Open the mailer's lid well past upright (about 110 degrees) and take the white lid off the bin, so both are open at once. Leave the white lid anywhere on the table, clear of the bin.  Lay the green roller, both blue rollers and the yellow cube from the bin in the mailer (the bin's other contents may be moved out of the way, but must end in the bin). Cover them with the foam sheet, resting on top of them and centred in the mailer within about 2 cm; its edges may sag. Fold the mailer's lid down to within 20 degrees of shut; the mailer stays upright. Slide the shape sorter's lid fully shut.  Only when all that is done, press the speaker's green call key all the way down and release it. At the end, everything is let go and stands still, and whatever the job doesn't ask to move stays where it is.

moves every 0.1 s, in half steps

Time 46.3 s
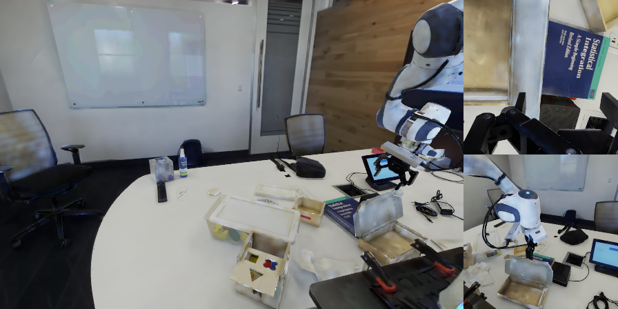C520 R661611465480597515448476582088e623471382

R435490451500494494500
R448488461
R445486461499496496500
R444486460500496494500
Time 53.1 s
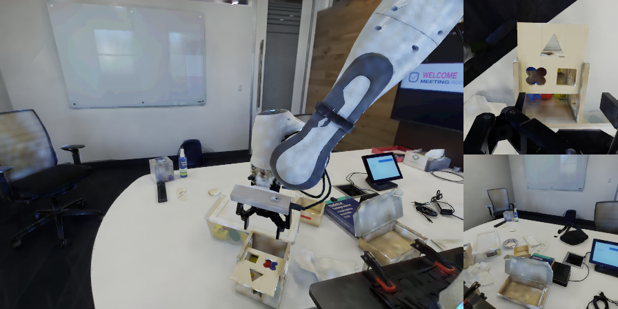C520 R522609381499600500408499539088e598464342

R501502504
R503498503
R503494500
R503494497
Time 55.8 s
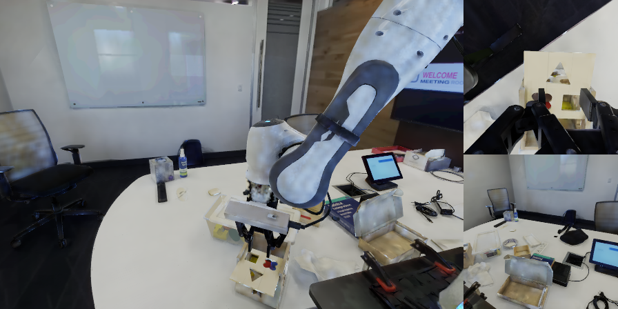C520 R519614368501600499407501538046e595465338

R458554446
R455554443
R448558436
R454550450
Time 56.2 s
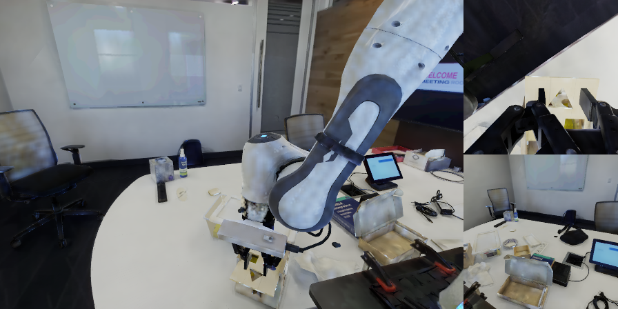C520 R516619358501600499407501538046e590468335

R454564453
R457576456
R462568467
R468572481
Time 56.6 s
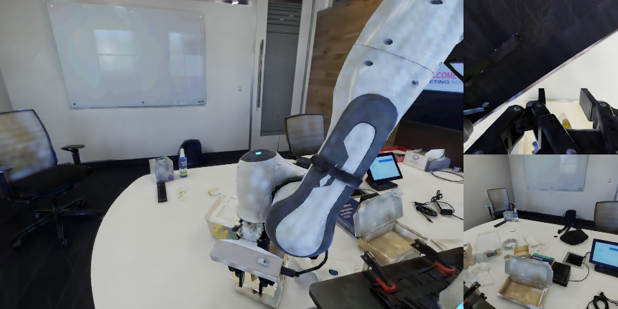C520 R513626352501600500407501538046e584472332

R472574491
R476574501
R480576505
R487562518
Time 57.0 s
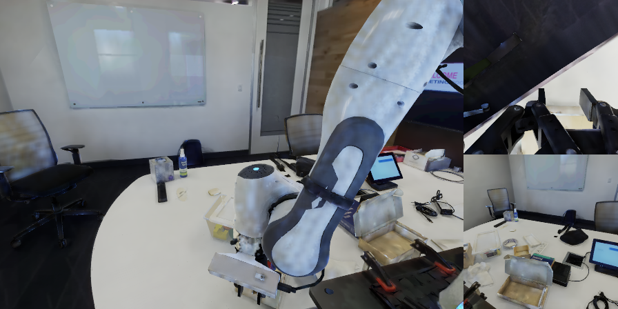C520 R513633352501600501408501539046e579476332

R490548530
R494532540
R497522542
R500518542
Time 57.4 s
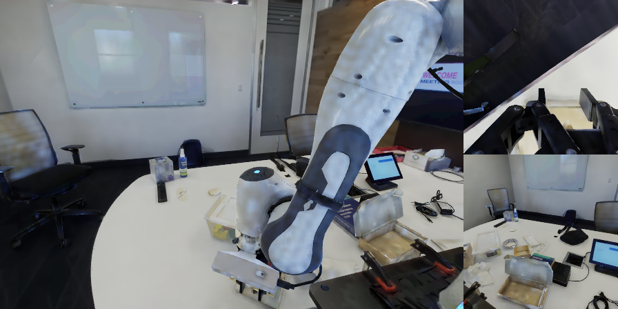C520 R515636357502600501408501540046e577478334

R502518542
R505518542
R509518544
R512516544
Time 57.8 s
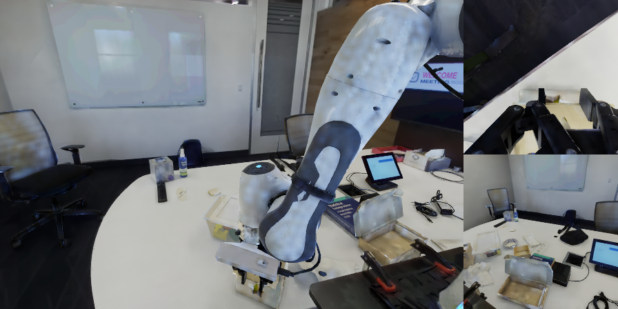C520 R516636364501600501408501540046e578478337

R514516540
R511516534
R507516521
R504514516
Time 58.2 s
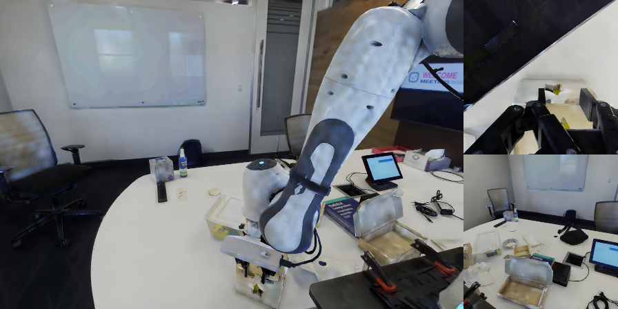C520 R518636369502600501408501540046e578478340

R504514513
R503514514
R504512516
R504512518
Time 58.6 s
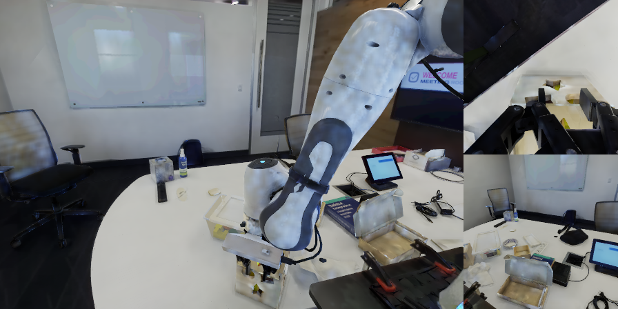C520 R519636371502600501408501540046e578478341

R504512516
R503512511
R500512506
R499512504
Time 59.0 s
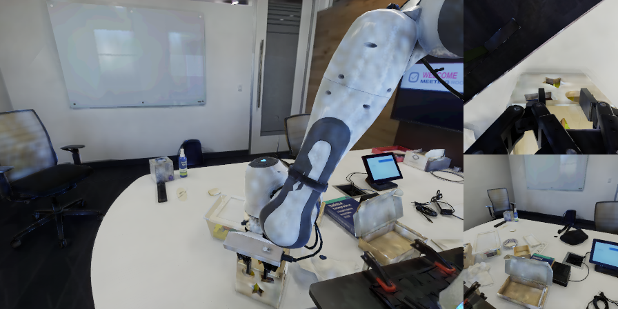C520 R520636373502600501408501540046e578478342

R500512503
R500512503
R500512503
R500510503
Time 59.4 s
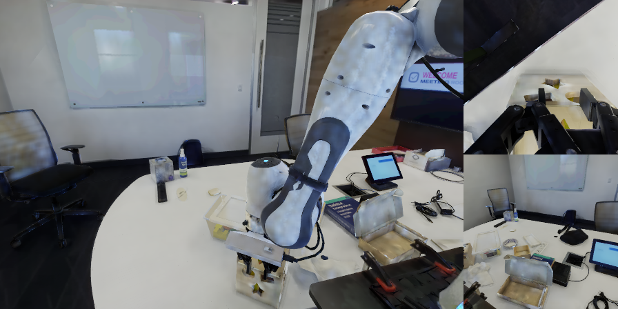C520 R520637373500600500408500540046e578478343

R499508501
R499506501
R499506501
R499504501
